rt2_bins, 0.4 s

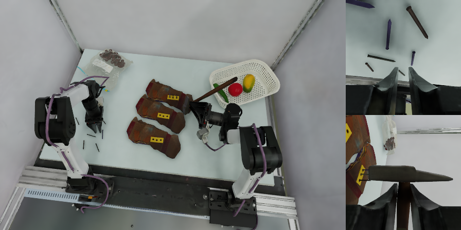R 373 -94 163, 16 99 -4, 2 4 100, 20. L 263 344 34, -19 0 -98, 22 -97 -5, 17. Camera -91 -43 955, 46 3 -89, 10 -99 2

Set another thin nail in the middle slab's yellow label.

0 128 128 128 128 128 128 255 128 128 126 129 129 129 204
